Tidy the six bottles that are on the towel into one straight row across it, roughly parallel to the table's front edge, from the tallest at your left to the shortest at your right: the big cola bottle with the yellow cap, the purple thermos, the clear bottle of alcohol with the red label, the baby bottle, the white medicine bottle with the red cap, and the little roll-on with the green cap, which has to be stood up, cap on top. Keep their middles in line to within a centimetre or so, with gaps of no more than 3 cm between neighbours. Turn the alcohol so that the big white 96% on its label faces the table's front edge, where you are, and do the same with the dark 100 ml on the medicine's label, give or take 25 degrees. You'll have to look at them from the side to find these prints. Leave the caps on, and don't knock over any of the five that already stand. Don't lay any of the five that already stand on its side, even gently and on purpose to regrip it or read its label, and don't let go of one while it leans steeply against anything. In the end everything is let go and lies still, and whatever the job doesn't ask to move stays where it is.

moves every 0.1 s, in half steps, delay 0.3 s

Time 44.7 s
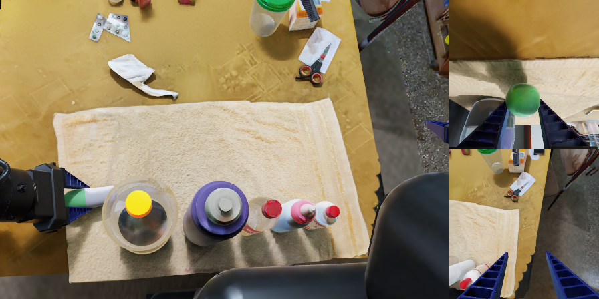C572 R619646311486585551596500527059e665568226 L463706282551586509482500598042e425617218

hold
L502498502
L502498502
hold
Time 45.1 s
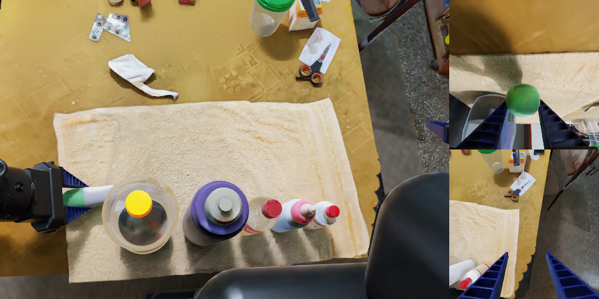C572 R619646311486585551596500527059e665568226 L463705282551586509482500598042e425616219

hold
L501494508499510506490
L501492516499520510490
L502486528501534516490
L499486532500544522490
L500480542504554526490
L502480544506560529490
L508478551510566529490
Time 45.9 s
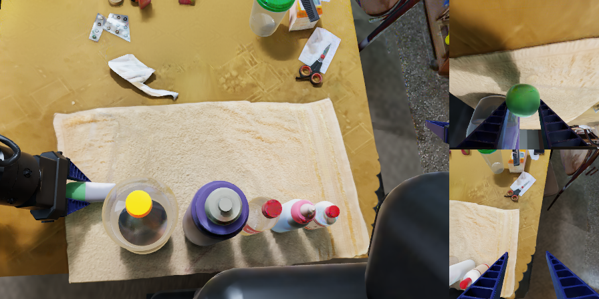C572 R619646311486585551596500527059e665568226 L463703286541591498505500600042e425616228

L511478553514570527490
L512478551518570526490
L510478549518572524490
L512480547520572520490
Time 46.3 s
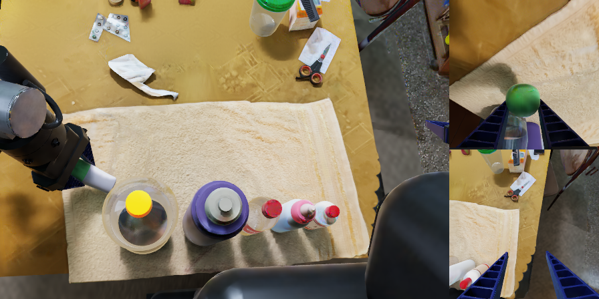C572 R619646311486585551596500527059e665568226 L463699295518598490550500587042e428617243

L514482547523572516490
L517484540521574512490
L521486540521574508490
L523488538524572506490
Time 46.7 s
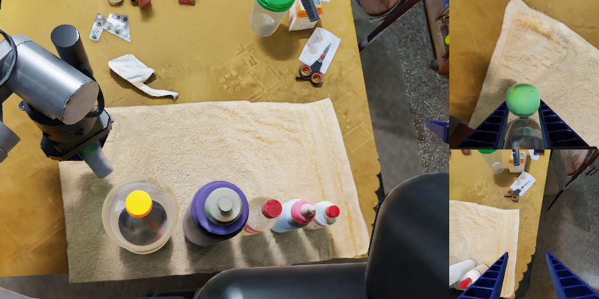C572 R619646311486585551596500527059e665568226 L465694305499600501587500550042e431617251

L523490536524572504490
L529494533524572498490
L534496529524570496490
L544496528527568492490
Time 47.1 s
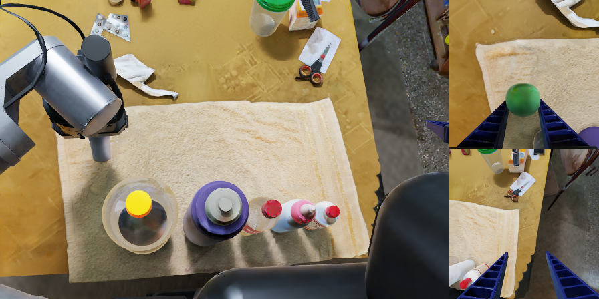C572 R619646311486585551596500527059e665568226 L470691314501598519600500497042e430615252

L556498529529568486490
L576502527532564479490e497524470
L588504526534558473490e502540472
L606510523535548463490
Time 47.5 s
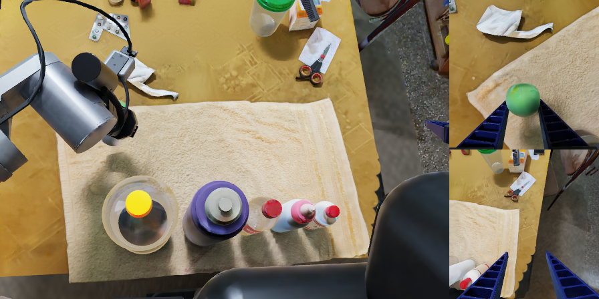C572 R619646311486585551596500527059e665568226 L480691320521592533585500447042e429616247

L612514524534540457490
L593522516525528462490
L565530514517516469490
L538536507510506483490
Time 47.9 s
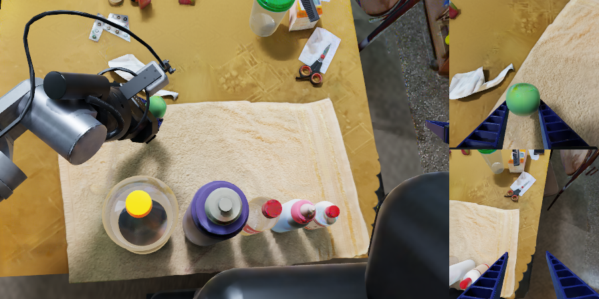C572 R619646311486585551596500527059e665568226 L502691325557572540557501418042e430624243

L516540503503500492490
L506532501
L500528498
L500516498
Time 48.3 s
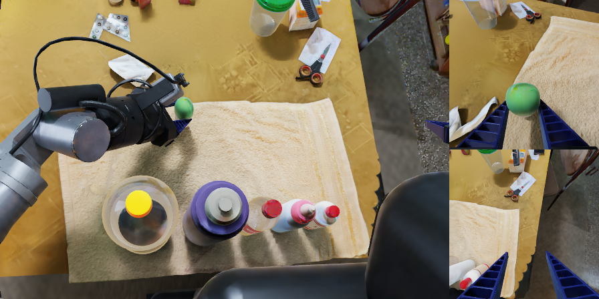C572 R619646311486585551596500527059e665568226 L511697327570559541551501414042e435635242

L500508498
hold
hold
L502502500500500500532
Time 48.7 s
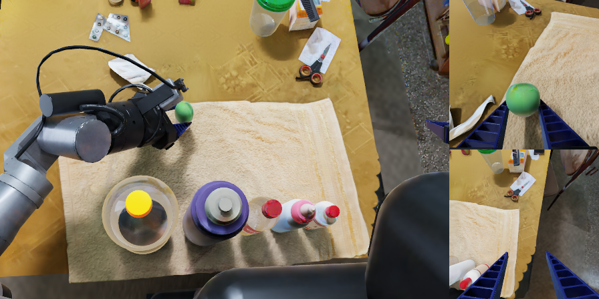C572 R619646311486585551596500527059e665568226 L511700327570559541551500414042e437637242

L502502500500500500532
L502502500500500500528
L500502500500500500509
hold
hold
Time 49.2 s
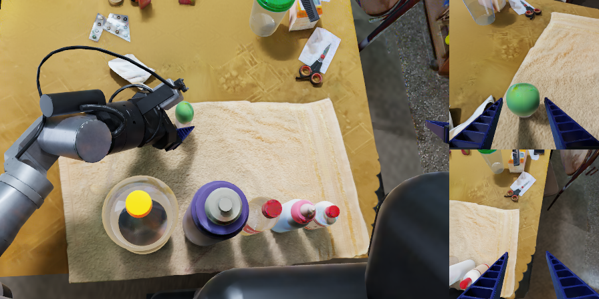C572 R619646311486585551596500527059e665568226 L512700327570559541551500414072e437637242

hold
R482508504500494500513 L493490493
R463514507500486500513 L483482488
R427526512500472500508 L463470483
R402534516500462500500 L454462478
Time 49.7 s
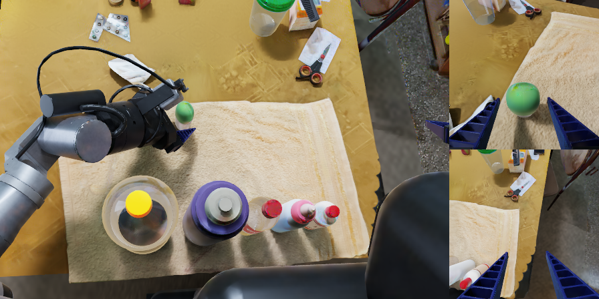C572 R618647312485584551596500528064e665569229 L511700327570559541551500414072e436636241

R384540516498456500500 L434446476498494504500
R384540518498458500500 L420432475497490508500
R382540518498460500500 L412426478497486510500
R384540518498462498500 L410426478495484510500e470424449
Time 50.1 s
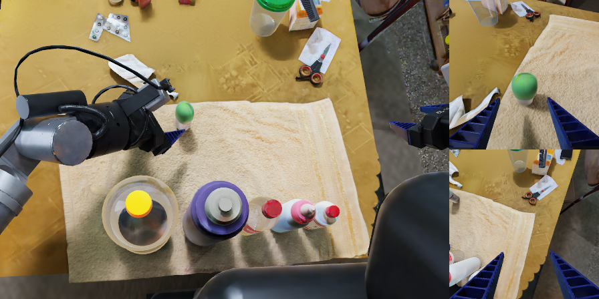C572 R600653315473585546586500551072e664575244 L502692323569559542552499415072e431628235

R382540518498464498500 L410426478493486509500e480426448
R382540518498466498500e437572603 L407424480493486507500
R384542516498470498500e426574594 L411428482495484508500
R384542514498472500500 L415436481495484508500
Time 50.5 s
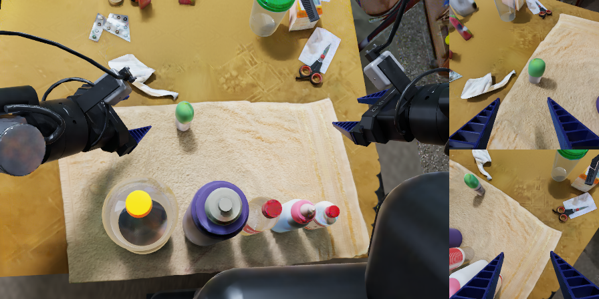C572 R575662318462586536569500573072e657586268 L484676319560565546561500421072e424612226

R384544514498474498500 L439452485496490506500
R384544514500478498500 L457466490496494504500
R385544512500482498500 L478484494e501510490
R385546510498484498500e390554541 L492494499e501514494
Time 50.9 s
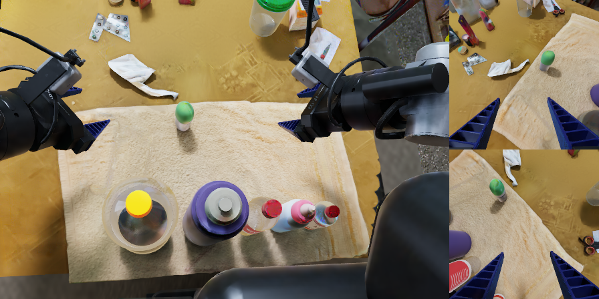C572 R551670321457586525552501586072e640599285 L467663316552569550569500427072e423602218

R393548511500486496500e393554527
R399548509500488498500
R429542508498492498500
R453532508
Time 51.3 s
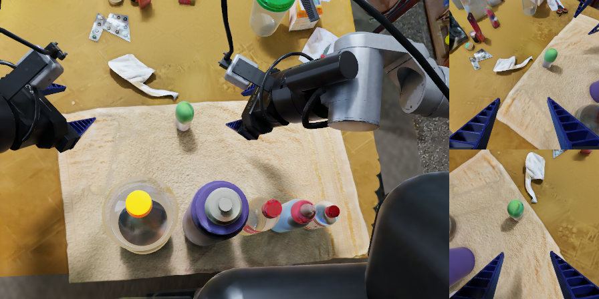C572 R527680323455587520540500592072e620608294 L465661315552570550570500428072e423602216

R479518506
R494506501
hold
hold
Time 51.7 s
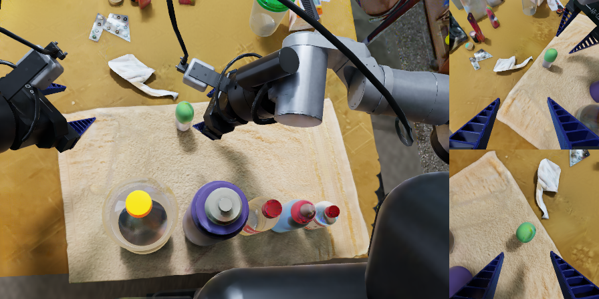C572 R516686324455588517537501593072e608613296 L465661315551570550570500428072e423602216

hold
R494512503
R488524505
R481538506500498500500
R479546510
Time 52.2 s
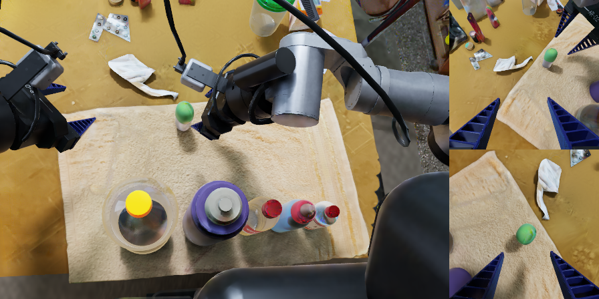C572 R516687324455588518537500593072e606614296 L465661315551570550570500428072e423602216

R481546510
R481544508
R485534507
R488528503
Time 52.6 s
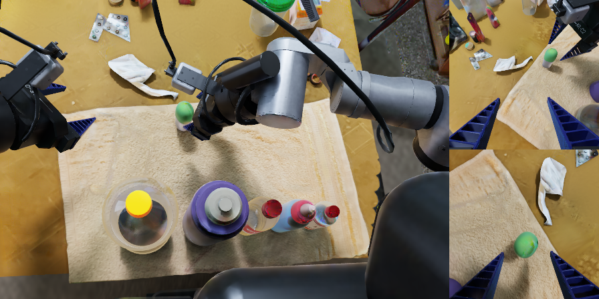C572 R512695326455587517536500593072e602618295 L465661315551570550570500428072e423602216

R492518503
R496512500
R498506502500500500460
R498504500500500500460
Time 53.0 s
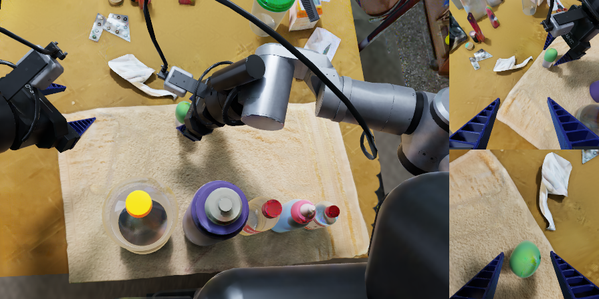C572 R509701327455588517536500593072e598621294 L465661315551570550570500428072e423602216

R498502498500500500460
R500500498500500500460
R500500498500500500460
R500500498500500500460
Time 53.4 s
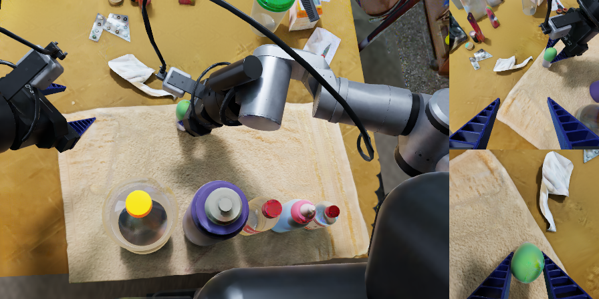C572 R509701327455587518536500593042e597621294 L465661315551570550570500428072e423602216

R500490500
R500480500
R498468500
R498462500
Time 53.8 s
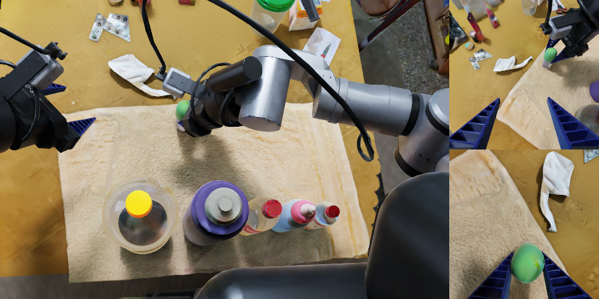C572 R509701327455588517536500593042e597620294 L465661315551570550570500428072e423602216

R498474502
R498488502
hold
hold
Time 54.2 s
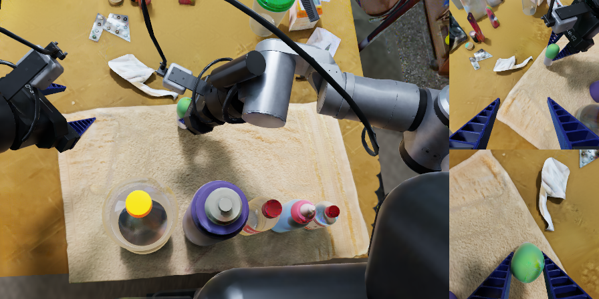C572 R509695327455587518536500593042e598618295 L465661315551570550570500428072e423602216

R517496493500498500490
R533496487500496500490
R567500474500490500490
R592500462500486500490
R610498455500486500490
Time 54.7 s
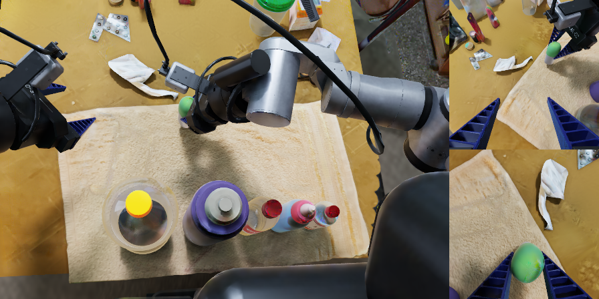C572 R512695326455587517535500594042e604617294 L465661315551570550570500428072e423602216

R613496449498486500490
R617498448498488500490e618498454
R617498450500490500490e615498444
R617496450500494500490
